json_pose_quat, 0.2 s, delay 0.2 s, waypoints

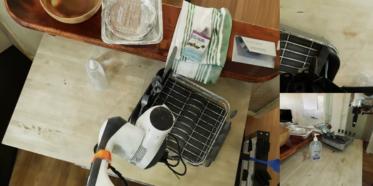R 417 -50 300, -1 19 -98, -8 98 19, 84. Camera 221 -96 1518, 28 6 -96, 22 -98 0
{"arm": {"position": [0.417, -0.050, 0.300], "rotation": [0.002, 0.042, -0.995, -0.096], "gripper": 0.084}}

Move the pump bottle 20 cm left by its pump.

{"arm": {"position": [0.449, -0.012, 0.300], "rotation": [-0.042, 0.072, -0.993, -0.084]}}
